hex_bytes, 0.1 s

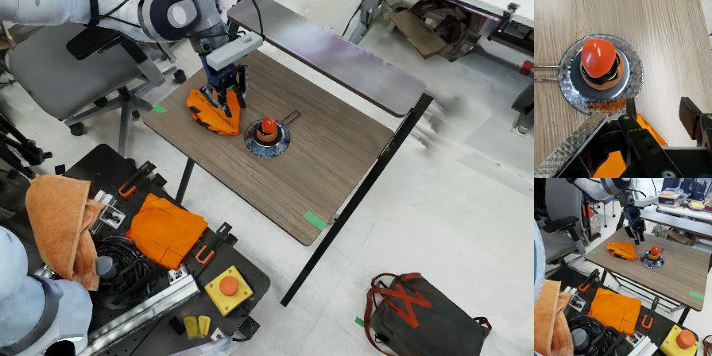R -76 726 569, 28 87 -40, -72 -9 -69, 45. Camera 850, 1 89 45, 100 -1 0

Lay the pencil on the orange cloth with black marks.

8008008008047FB8027A5
